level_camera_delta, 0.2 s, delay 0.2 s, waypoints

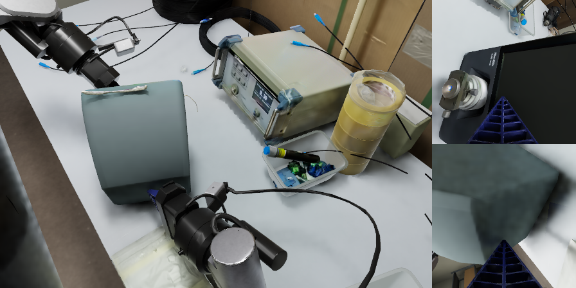R -135 627 377, -56 36 75, 16 93 -33, 0. L -180 565 553, 72 60 -34, 31 -72 -62, 0. Camera 718, 0 78 63, 100 0 0

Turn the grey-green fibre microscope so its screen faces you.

R494474516506501503500 L502490472494506499500
